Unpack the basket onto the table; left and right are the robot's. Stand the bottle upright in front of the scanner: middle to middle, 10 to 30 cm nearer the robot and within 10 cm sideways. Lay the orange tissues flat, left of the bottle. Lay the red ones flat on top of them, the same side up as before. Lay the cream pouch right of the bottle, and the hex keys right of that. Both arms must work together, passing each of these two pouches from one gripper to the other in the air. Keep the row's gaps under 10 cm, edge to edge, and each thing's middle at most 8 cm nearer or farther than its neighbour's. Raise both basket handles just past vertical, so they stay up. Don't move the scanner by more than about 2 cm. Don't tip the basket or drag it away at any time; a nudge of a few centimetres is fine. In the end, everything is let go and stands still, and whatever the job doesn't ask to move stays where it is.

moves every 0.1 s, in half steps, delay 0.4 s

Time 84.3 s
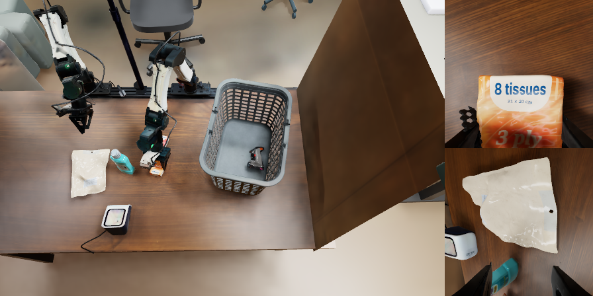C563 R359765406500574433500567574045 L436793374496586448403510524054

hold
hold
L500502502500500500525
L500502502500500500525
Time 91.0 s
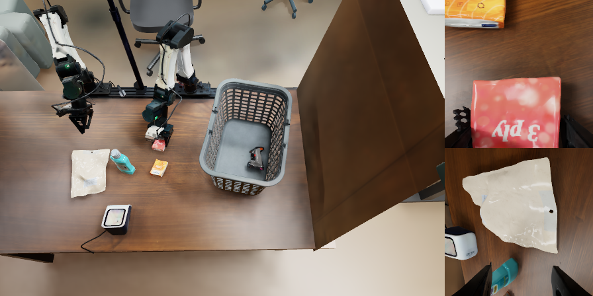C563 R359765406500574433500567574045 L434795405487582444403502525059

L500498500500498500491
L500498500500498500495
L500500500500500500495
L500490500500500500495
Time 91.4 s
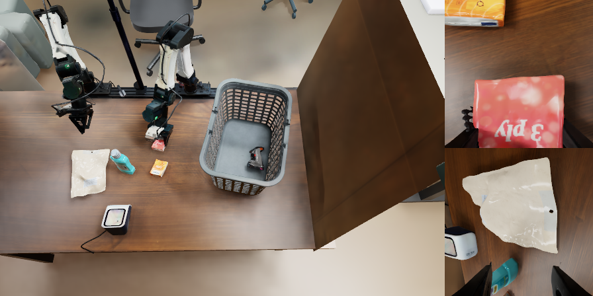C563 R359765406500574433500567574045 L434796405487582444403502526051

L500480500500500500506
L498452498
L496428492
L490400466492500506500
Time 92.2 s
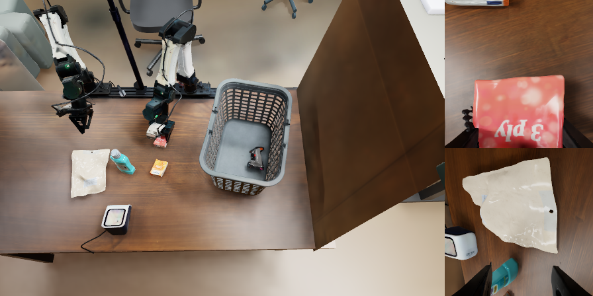C563 R359765406500574433500567574045 L436794410490586450403503526051

L494472484492502504500
L494472484492502504500
L494472484492502504500
L492474486494500504500
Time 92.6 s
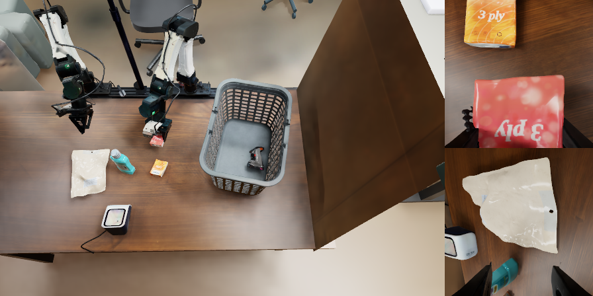C563 R359765406500574433500567574045 L435783404489584447403503524051

L494480488
L496490494
L498496498
hold
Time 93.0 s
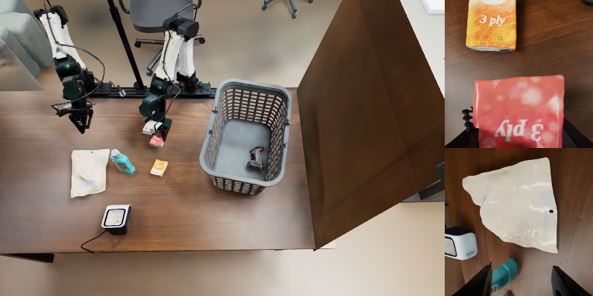C563 R359765406500574433500567574045 L435781403488583445403502524051

hold
L502484474
L504468450
L501472426498496500500
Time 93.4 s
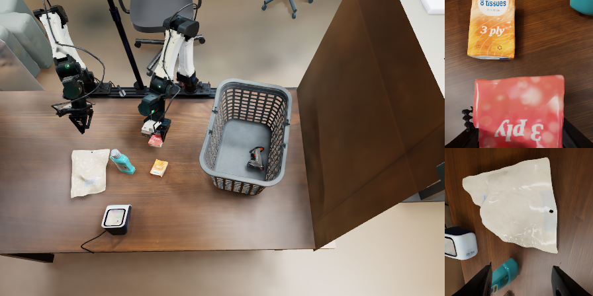C563 R359765406500574433500567574045 L434779402487582444403502525051

L501494420
L502516452506500496500
L504526452508500496500
L502528444506500496500
L503540436506498498500
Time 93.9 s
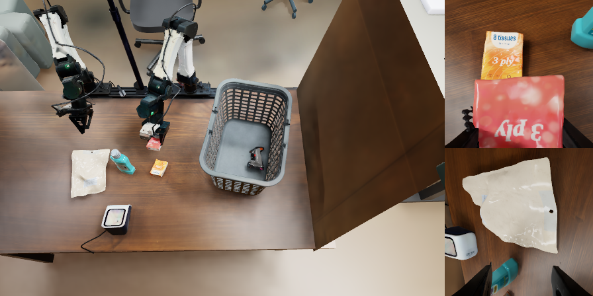C563 R359765406500574433500567574045 L434773394487580442402501522051

L504550442
L500540464
L498544476
L498546482
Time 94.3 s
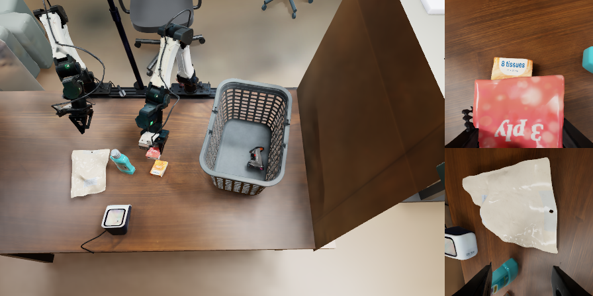C563 R359765406500574433500567574045 L435773384489581442402501520051

L500550484502500498500
L500552492
L500550498
L502550504506500496500
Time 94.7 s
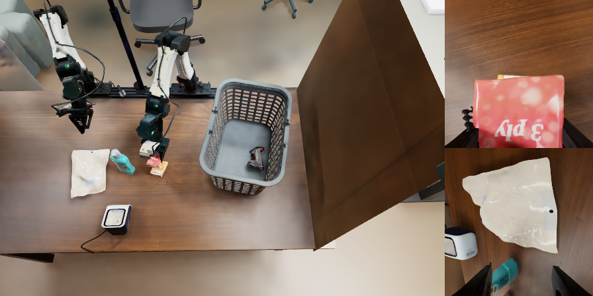C563 R359765406500574433500567574045 L435778376489581443402501519051

L504552510508500496500
L504548512508500496500
L506550514508500496500
L506554516508500496500
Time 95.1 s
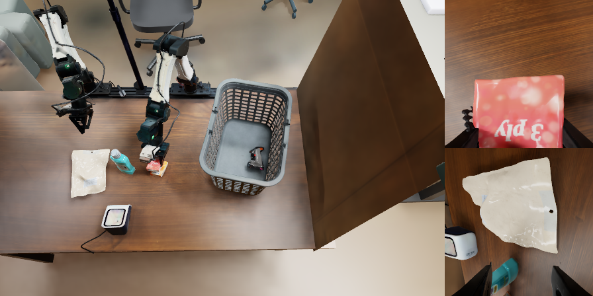C563 R359765406500574433500567574045 L435781373489580441402500519051

L506554518510500496500
L508556524512500494500
L508554524510500494500
L508552524510500496500
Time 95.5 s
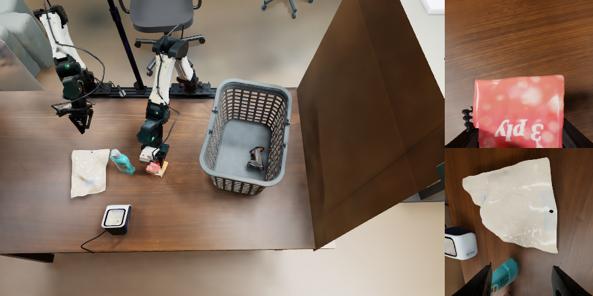C563 R359765406500574433500567574045 L434783372489579440402500519051

L508550524512500494500
L508548524512500494500
L508546524510500494500
L508546522510500494500
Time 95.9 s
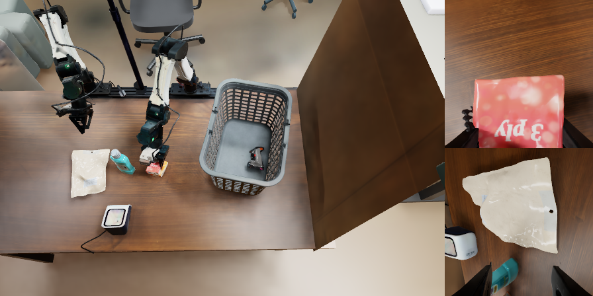C563 R359765406500574433500567574045 L434784372489579440402500519051

L508538520508500496500
L504522510
L502506504
hold
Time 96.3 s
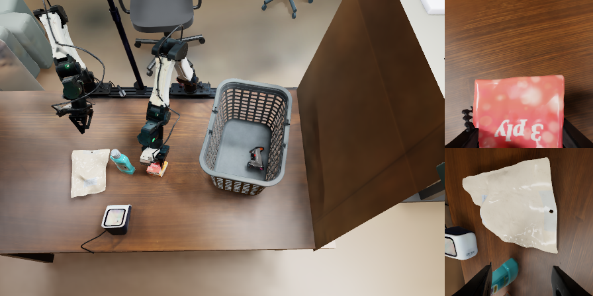C563 R359765406500574433500567574045 L434785372489580441402500519051

hold
hold
hold
hold
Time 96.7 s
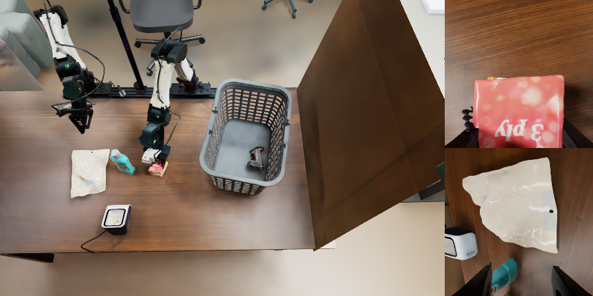C563 R359765406500574433500567574045 L435790375490582444402501519051

L500500500500500500528
L500500500500500500528
L500500500500500500516
hold
hold
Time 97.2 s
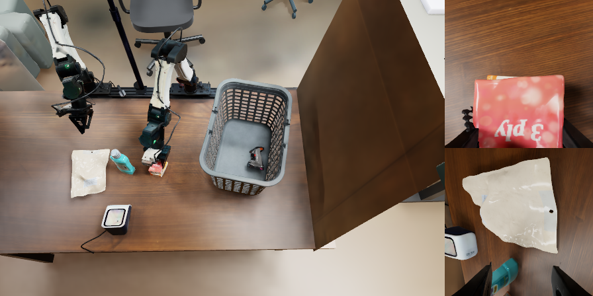C563 R359765406500574433500567574045 L435790375490582444402501519056

hold
L500492504
L502482508
L504460520
L506434528
L504394526
L502368522492500502500
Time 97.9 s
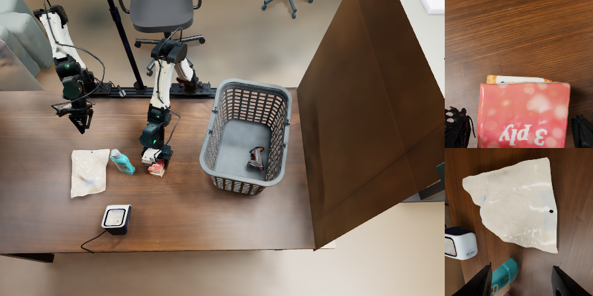C563 R359765406500574433500567574045 L435790375490582444402501519078

L506352514490500502500
L506334496486500504500
L518324486484500506500
L532326486486500504500
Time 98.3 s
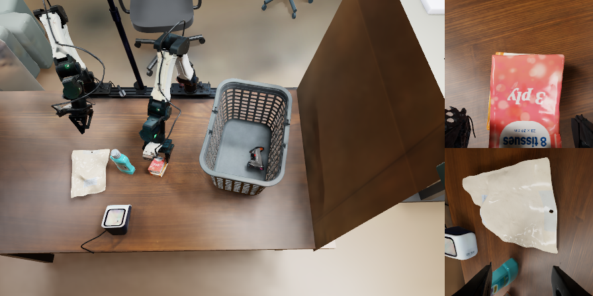C563 R359765406500574433500567574045 L437785380491585447402502519078

L548332492488502504500
L550336496488504506500
L554338500486506506500
L556340504484506506500
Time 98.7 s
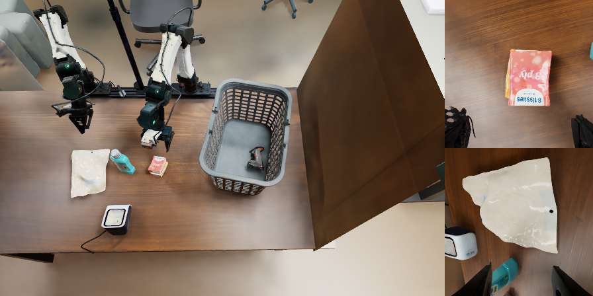C563 R359765406500574433500567574045 L440766385492586450402502519078

L562346509482508506496
L566350513480508506500
L576362517476508506495
L582374519474506506500
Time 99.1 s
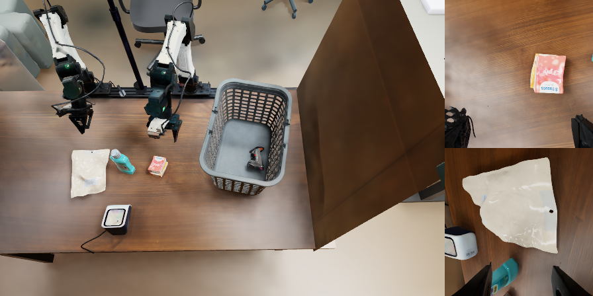C563 R359765406500574433500567574045 L450745385494587451401503517078

L580404521476506504500
L570424519478508504500
L562438521480510504500
L532448516482510504500
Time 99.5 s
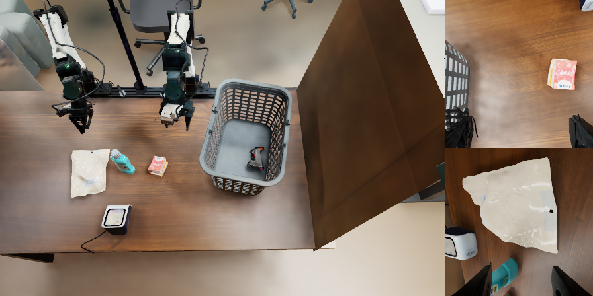C563 R359765406500574433500567574045 L464726387494585448401502515073

L534458512484510502500
L544466510486508502500
L566468511486502502500
L542474506488504502500
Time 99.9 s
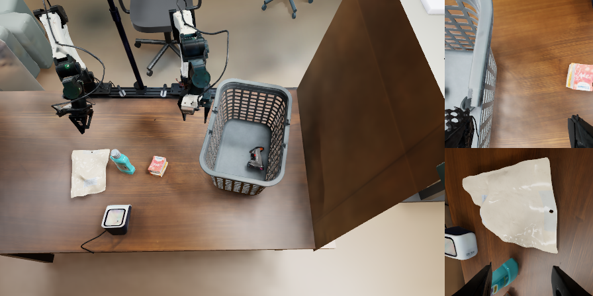C563 R359765406500574433500567574045 L481718389494581442401501512072

L538488502492506504500
L546496498492506504500
L566502497494502504500
L542496496492504502500
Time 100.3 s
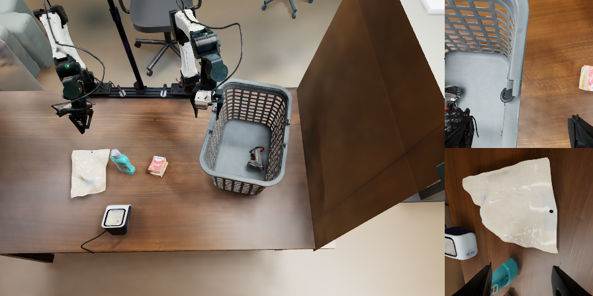C563 R359765406500574433500567574045 L493715391495579438400502510072

L540498494492506500500
L544504494494504500500
L560520494
L542512490
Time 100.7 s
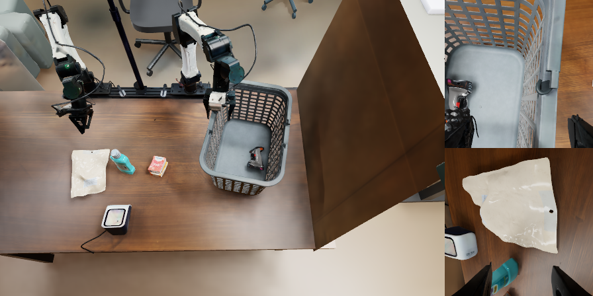C563 R359765406500574433500567574045 L504719392495579439400500508072

L536518492498504500500
L538526492500502500500
L550542492502500500500
L536534494
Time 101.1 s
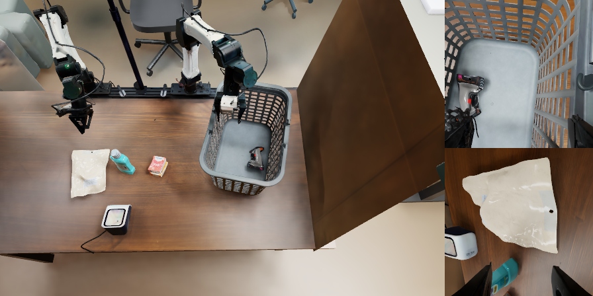C563 R359765406500574433500567574045 L512723392496580440400499506072

L530544498504502504500
L532552500506502502500
L542566500508500502500
L528552500506500502500
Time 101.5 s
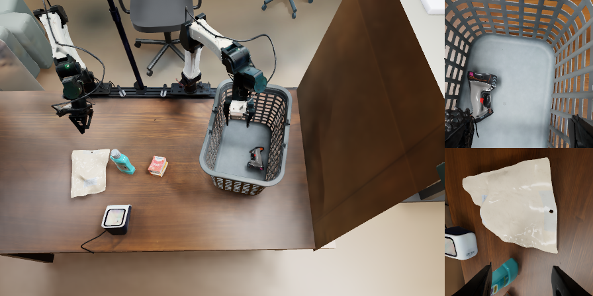C563 R359765406500574433500567574045 L521730391497581441400500505072

L528554502508500502500
L532558504508500500500
L540572504510498500500
L528560506510498502500
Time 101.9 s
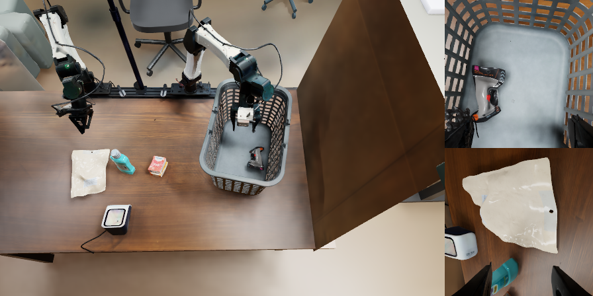C563 R359765406500574433500567574045 L527739391497583444400500505072

L526560506510498500500
L530560504508500498500
L534572506510498500500
L526562508510498502500
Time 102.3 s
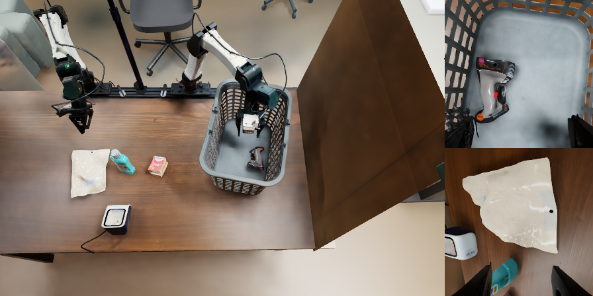C563 R359765406500574433500567574045 L532747391497584446400500504072

L522554508510498502500
L520540504508500500500
L520538504506500500500
L518534504
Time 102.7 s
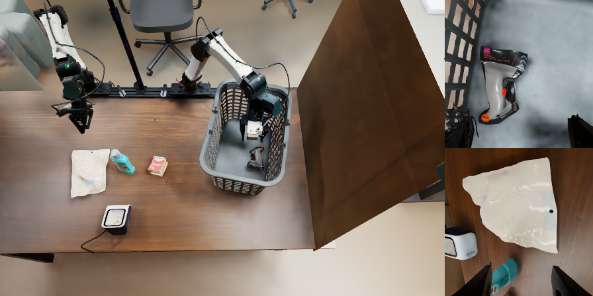C563 R359765406500574433500567574045 L537757391498587450400500504072

L516526504504500500500
L510522504
L510522502
L510518500502498500500
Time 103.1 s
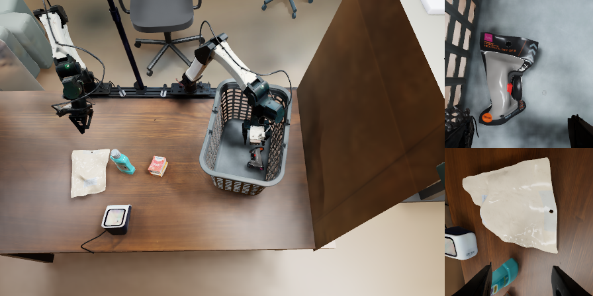C563 R359765406500574433500567574045 L540766392498589455400499503072

L510518502
L510518504
L506518504504498502500
L504514504
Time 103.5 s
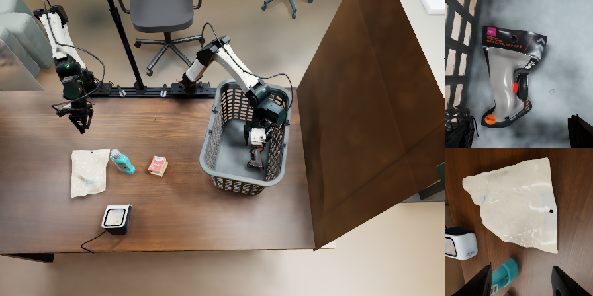C563 R359765406500574433500567574045 L542770392498590456400499503072

L502508502
hold
hold
hold
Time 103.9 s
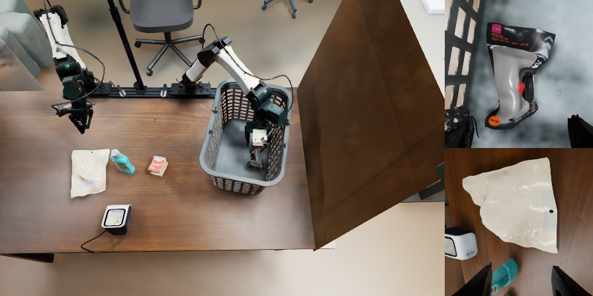C563 R359765406500574433500567574045 L543772392499590457400500503072

hold
hold
hold
hold
L502506498
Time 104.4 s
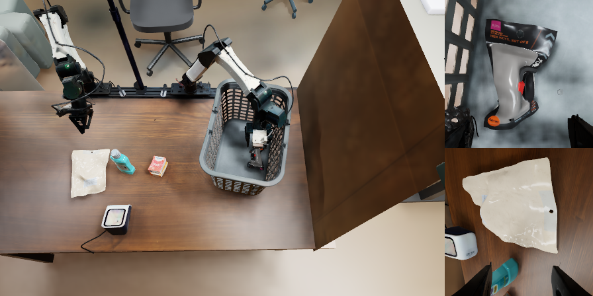C563 R359765406500574433500567574045 L543773392499590457400500503072

L502514496
L502532492
L502550490
L496564492502502504500
L488570496506502506500
L486560496504502506500
L486546494
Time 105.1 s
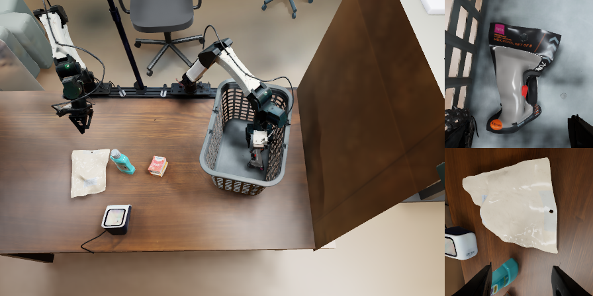C563 R359765406500574433500567574045 L545773391500590456400502503072

L486536492
L486534492
L482532494
L482530492
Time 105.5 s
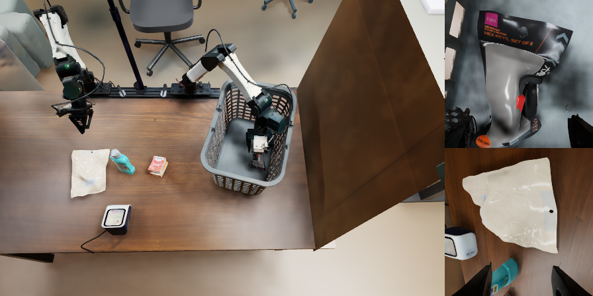C563 R359765406500574433500567574045 L545782390500590457400501503072

L482530492
L484530492
L482530492
L482528494
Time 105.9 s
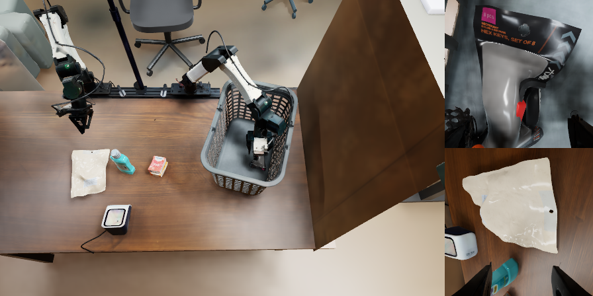C563 R359765406500574433500567574045 L546785390500590456400501503072

L482524494504502504492
L482520494502502504492
L482514494502502504484
L482512494502502502484
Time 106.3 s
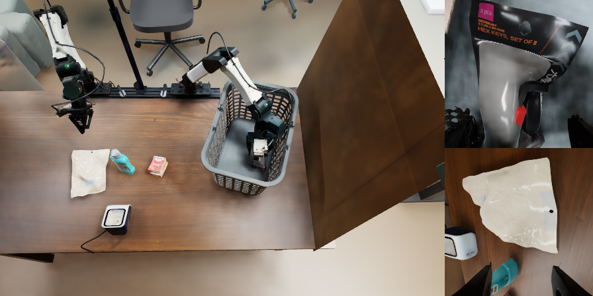C563 R359765406500574433500567574045 L546787389500590456400501503072

L484512494502500502484
L482512494502500504484
L482512494502502504484
L484512498502502504484
